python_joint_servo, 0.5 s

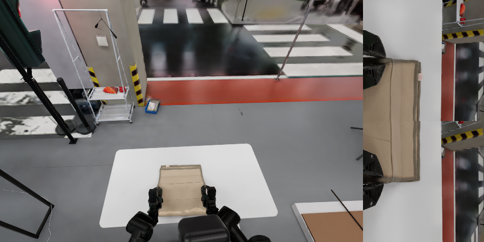R joints 7 -22 27 -125 -36 37 -44, 459 -113 86, 86 2 -52, 1 -100 -1, 9. L joints 17 26 -9 -129 36 39 30, 455 217 84, 86 0 -52, 1 -100 1, 9. Camera -47 67 1281, 69 -2 -72, -2 -100 0
right.servo_j([0.119, -0.387, 0.468, -2.175, -0.630, 0.639, -0.772])
right.gripper.move(0.009)
left.servo_j([0.290, 0.457, -0.157, -2.255, 0.624, 0.672, 0.525])
left.gripper.move(0.009)

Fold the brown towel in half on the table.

right.servo_j([0.373, -0.560, 0.598, -2.359, -0.264, 0.199, -0.814])
right.gripper.move(0.000)
left.servo_j([0.680, 0.528, -0.159, -2.419, 0.319, 0.119, 0.496])
left.gripper.move(0.000)
